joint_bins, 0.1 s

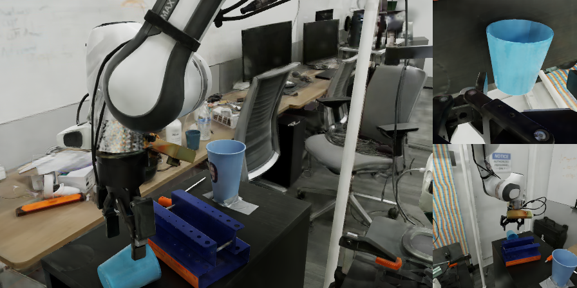R joints 1 25 17 -128 0 151 -56, 506 191 82, -5 10 -99, -95 29 8, 87. Camera 81 565 475, 51 -78 -36, -83 -55 0

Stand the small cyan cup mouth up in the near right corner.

127 128 128 127 128 130 128 254
